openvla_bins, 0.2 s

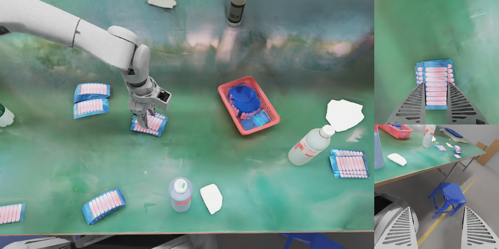R 3 483 580, 69 0 72, 65 42 -63, 119. L -142 -18 911, -1 46 89, -37 82 -43, 51. Camera 831, 2 -46 -89

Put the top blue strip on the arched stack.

128 128 128 128 128 128 253 128 125 118 128 128 127 98
